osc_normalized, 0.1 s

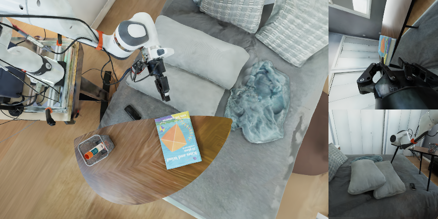R 748 -215 31, 31 -90 -31, -24 24 -94, 55. Camera 742 -342 622, 0 13 -99, 100 2 0

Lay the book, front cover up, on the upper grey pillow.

[0.102, -0.015, -0.047, -0.061, -0.077, 0.000, -0.23]
